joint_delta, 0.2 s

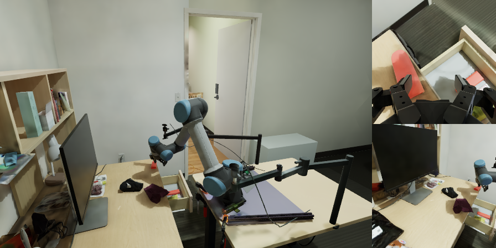R joints -239 -58 115 -166 -114 67, 341 -505 47, -19 -47 -86, -78 60 -15, 69. Camera 556 931 813, -27 -91 -30, -96 29 0

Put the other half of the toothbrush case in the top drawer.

R506499472503515358501
